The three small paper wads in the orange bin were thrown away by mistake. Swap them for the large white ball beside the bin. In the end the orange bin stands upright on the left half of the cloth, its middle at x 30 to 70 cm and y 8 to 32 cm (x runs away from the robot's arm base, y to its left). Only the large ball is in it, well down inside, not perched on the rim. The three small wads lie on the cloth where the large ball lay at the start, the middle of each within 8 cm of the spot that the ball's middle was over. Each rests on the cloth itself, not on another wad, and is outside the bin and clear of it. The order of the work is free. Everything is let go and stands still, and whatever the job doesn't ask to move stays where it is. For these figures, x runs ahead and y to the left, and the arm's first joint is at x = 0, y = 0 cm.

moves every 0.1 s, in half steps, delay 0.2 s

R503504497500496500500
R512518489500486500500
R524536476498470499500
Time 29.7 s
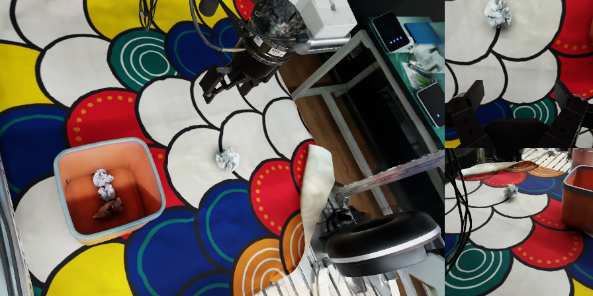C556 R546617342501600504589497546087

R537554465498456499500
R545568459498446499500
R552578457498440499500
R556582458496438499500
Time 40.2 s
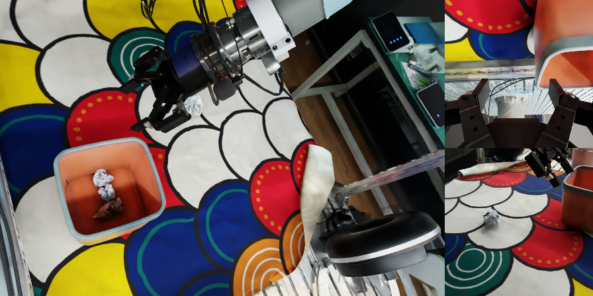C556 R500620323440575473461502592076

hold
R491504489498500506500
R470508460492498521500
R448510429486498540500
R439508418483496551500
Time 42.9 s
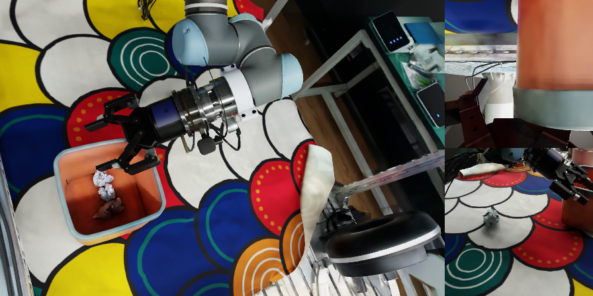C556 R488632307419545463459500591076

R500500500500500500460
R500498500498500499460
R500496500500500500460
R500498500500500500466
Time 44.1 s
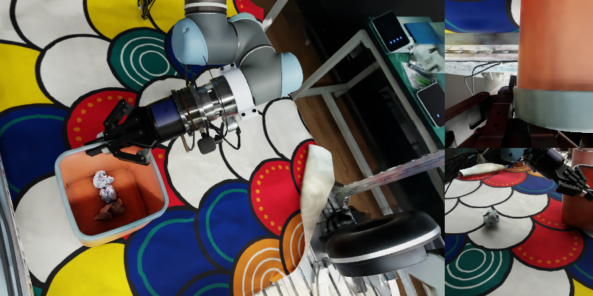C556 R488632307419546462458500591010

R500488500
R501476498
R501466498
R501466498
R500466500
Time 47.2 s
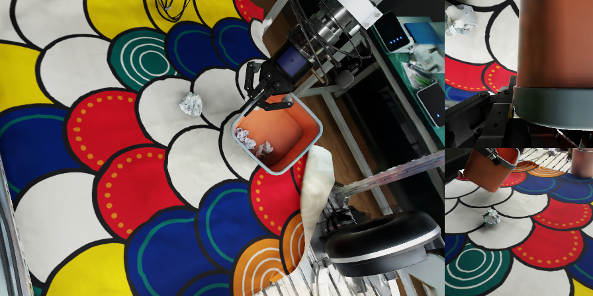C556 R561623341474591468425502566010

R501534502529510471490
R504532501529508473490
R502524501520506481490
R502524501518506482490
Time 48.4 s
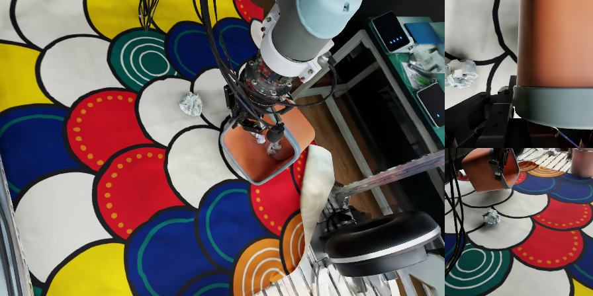C556 R562638342515598512436501577010

R502524501512504487490
R501520502517504484490
R503522505525506478490
R502514501532508470490
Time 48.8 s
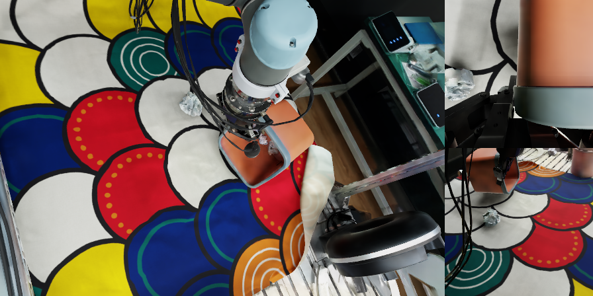C556 R562643342526594521438500579010

R504504501530508469490
R504496499528504467490
R504500501527502464490
R502500499525500464490
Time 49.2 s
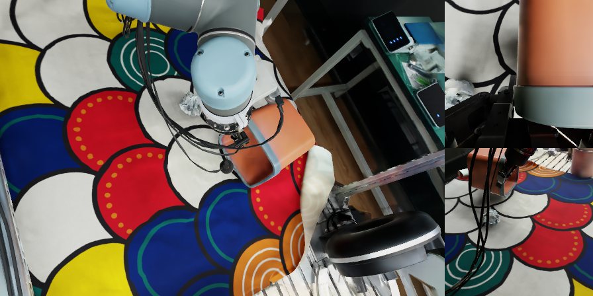C556 R563645343543583536441496581010

R502504501525502465490
R502504499525500465490
R502506501525500464490
R502508499525500464490
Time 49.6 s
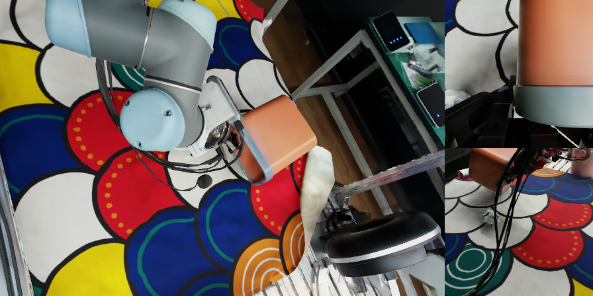C556 R563644343560564547441496580010

R502510499527502464490
R502512499527500464490
R501512498525500464490
R501508498525500465490
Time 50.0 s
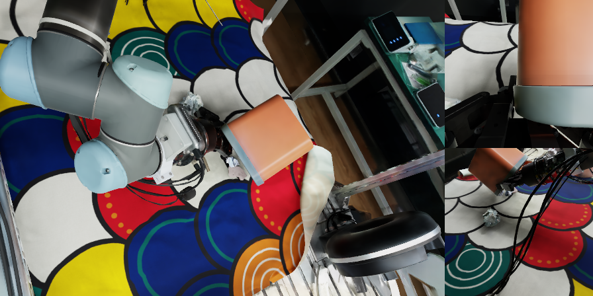C556 R564646343572540556440497580010

R501504498525502465490
R502502499517500478490
R500502500507500490490
hold
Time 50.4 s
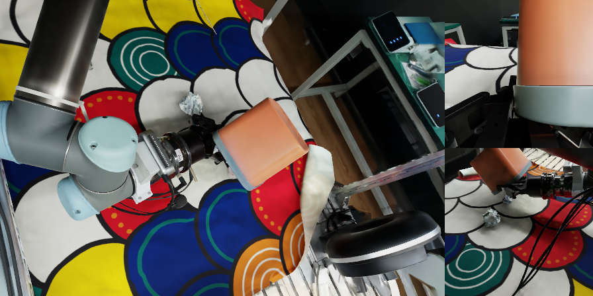C556 R564646343578515560439498579010

hold
R507496504492500514490
R514488510481500528490
R519480514475500536490
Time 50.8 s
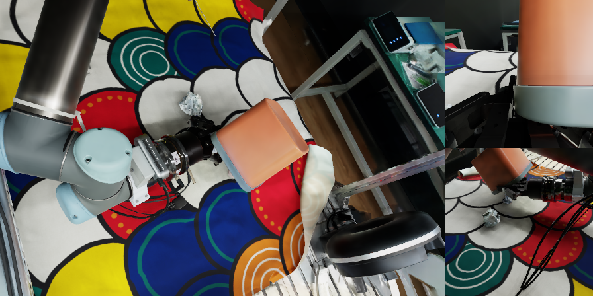C556 R564647343578513561439498579010

R519480514475500536490
R519482514475500536490
R519480514475500536490
R519480514473500536490
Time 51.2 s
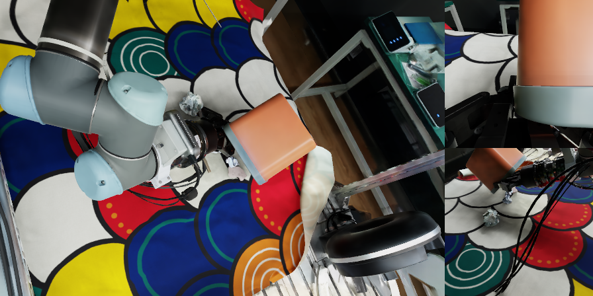C556 R567644345573539557440497580010

R517480513473500536490
R517480513473500536490
R517480513475500536490
R519480512475500536490
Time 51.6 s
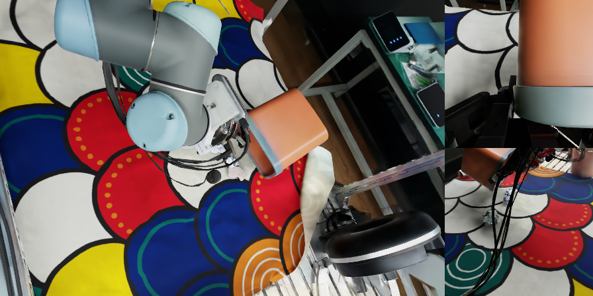C556 R570641347561563548441496580010

R517480513475500536490
R512486508483500522490
R505494506493500510490
hold
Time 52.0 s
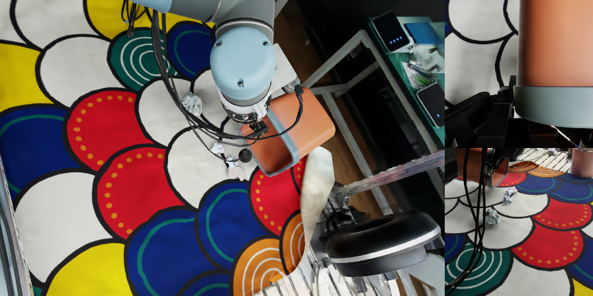C556 R573637350544582536441496581010

hold
hold
hold
R500498508488496507490
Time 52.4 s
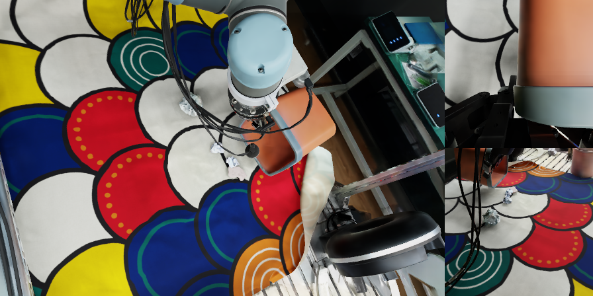C556 R573637350542584535442496581010

R500496515475490516490
R498494520465486521490
R498492520464486523490
R496494520465486521490
R498492520467486522490
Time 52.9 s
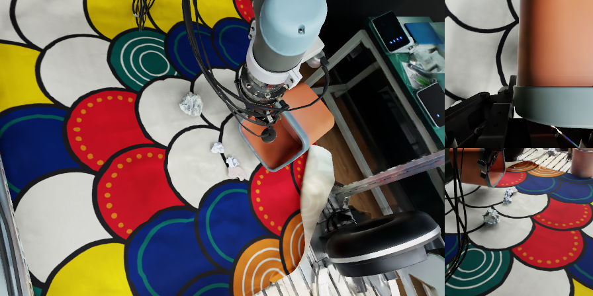C556 R573636352532592523437502577010

R496494520467486522490
R498492520464486523490
R498492520464486523490
R498492520465486521490
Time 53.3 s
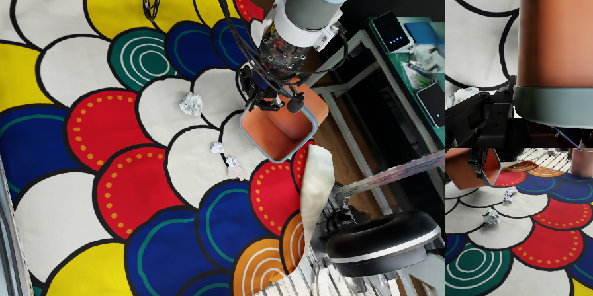C556 R572635356519598507430508571010

R496488520467486522490
R497482518465486521490
R499476518465486521490
R499476518465486521490
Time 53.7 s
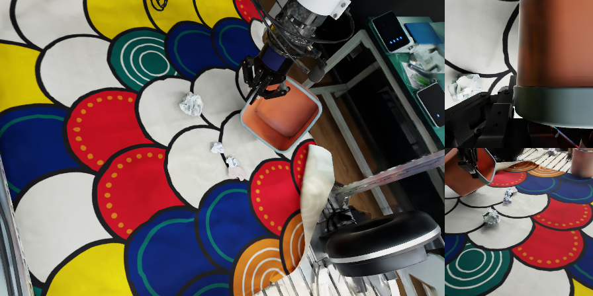C556 R572634360504599483422513561010

R498478520465486521490
R499480518465486521490
R498484520465486521490
R499484518466486523490
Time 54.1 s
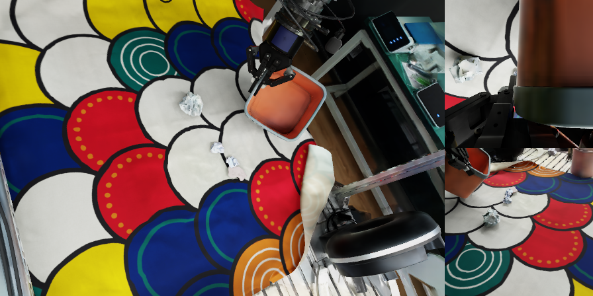C556 R572630363493592462415515550010

R498488520466486523490
R499490518465486521490
R498498520465486521490
R499498518465486521490
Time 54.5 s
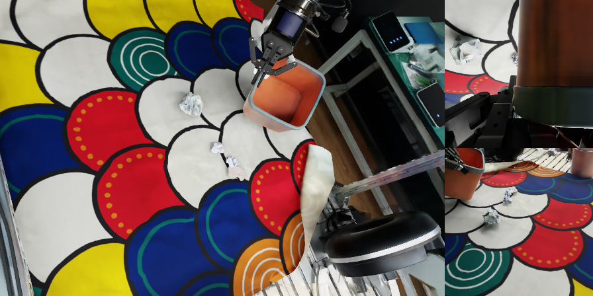C556 R571627367485580441409512539010

R500500513479492515490
R499502510482492511490
R499504510480494511490
R498504514477490514490
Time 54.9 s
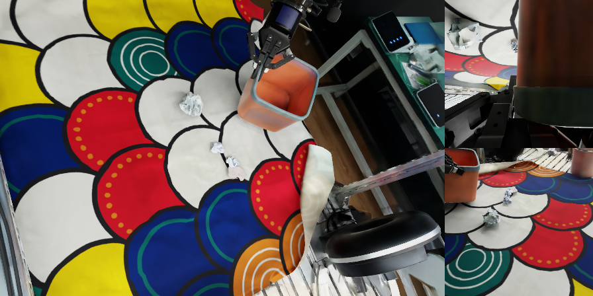C556 R571626370482566427405508530010

R499504512480492513490
R499506510482492511490
R502506509482494511490
R500506508485494510490
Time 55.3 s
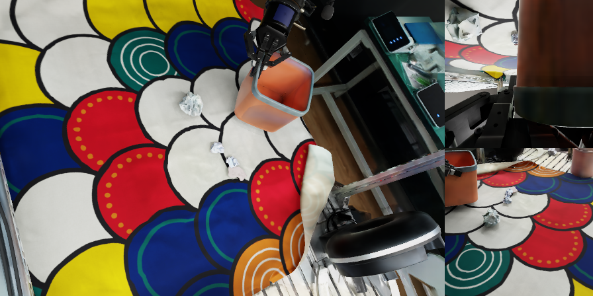C556 R571627372482556419403504525010

R500504506490496507490
R499506504494498505490
R500506500
R498508499
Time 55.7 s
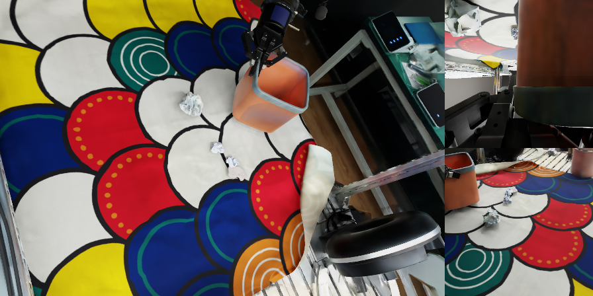C556 R571628373482546413402501521010

R500508500
R498508499
R500508500
R498506499
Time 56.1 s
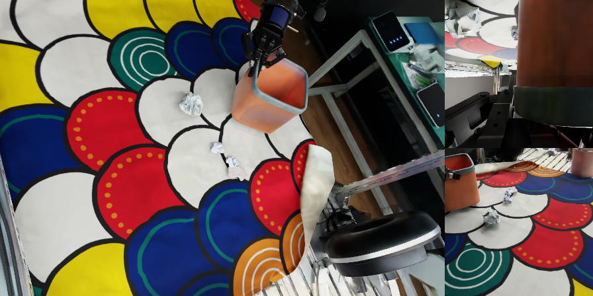C556 R571629374482545413402500521010

R500506500
R498506499
R501506498
R499506498
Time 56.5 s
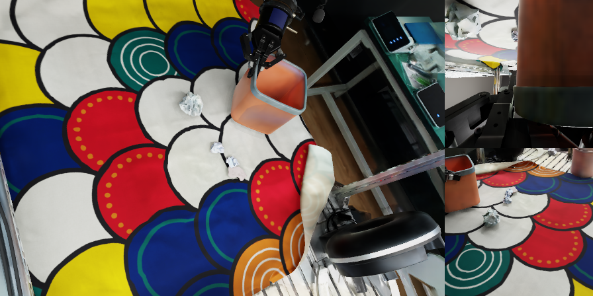C556 R571630374482545413402500521010

R498506499
R498506499
R498508499
R501506498
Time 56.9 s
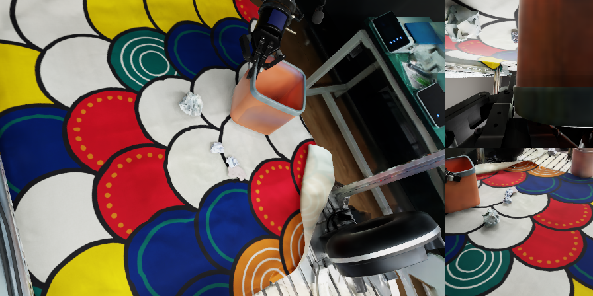C556 R571631374482545413402500520010

hold
hold
hold
hold
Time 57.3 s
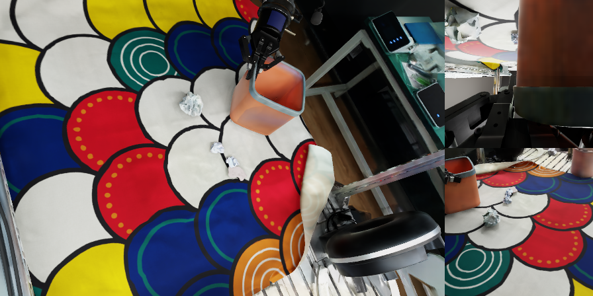C556 R571632374482545413402500521010

R500500500500500500540
R500500500500500500540
R500498500500500500540
R500498500500500500540
R500486500500500500540
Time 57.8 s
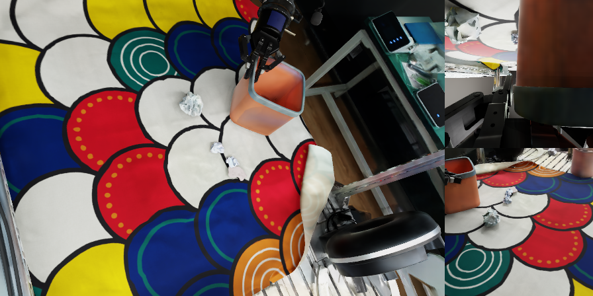C556 R571632373482545413402500521026

R500474500500500500540
R500466500500500500531
R500466500500500500519
R500466500500500500507
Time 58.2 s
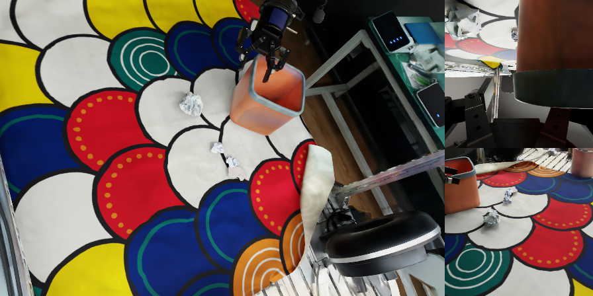C556 R571629373481545413402500521074

R500466500
R500466500
R500468500
R500480500
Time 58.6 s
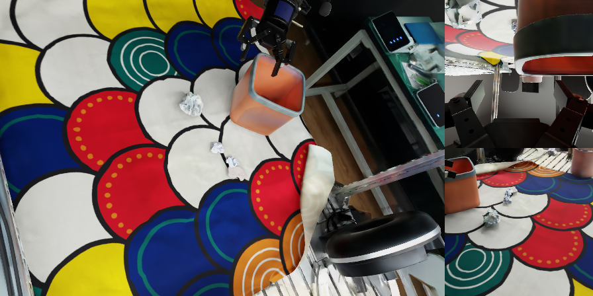C556 R571623373481545413402499521087

R498492499
hold
hold
hold
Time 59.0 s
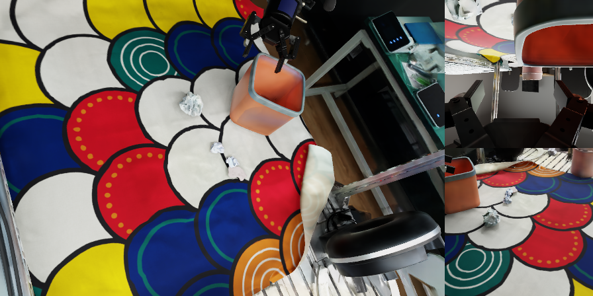C556 R571620373481545413402499521087

hold
R495502494504502499500
R482508476518510497500
R461514455533520495500
R441512445542528491500
R432506455545530488500
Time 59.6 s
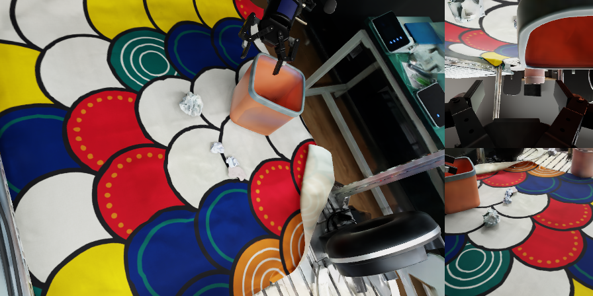C556 R569621371479551417403499524087

R435496473539526486500
R453492489528518489500
R478494496512508495500
R496498499
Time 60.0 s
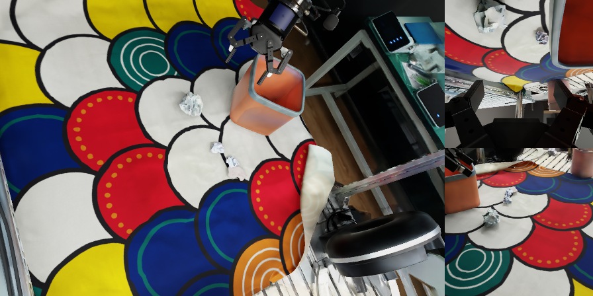C556 R557622364470572438408497540087

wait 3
R496508499502502499500
R484528497512508495500
R468556495524518488500
R454578495534526483500
